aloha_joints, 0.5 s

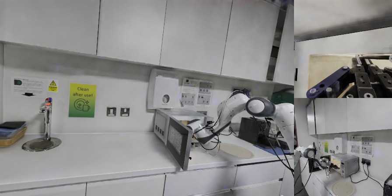R joints 1 34 11 -101 -97 126 127, 765 -2 55, 62 -66 -43, 72 69 -1, 6. Camera -113 967 491, 86 -51 -10, -50 -86 11
[0.022, 0.595, 0.200, -1.759, -1.685, 2.204, 2.212, 0.07]

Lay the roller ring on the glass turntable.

[0.020, 0.523, 0.200, -1.816, -1.676, 2.204, 2.216, 0.01]
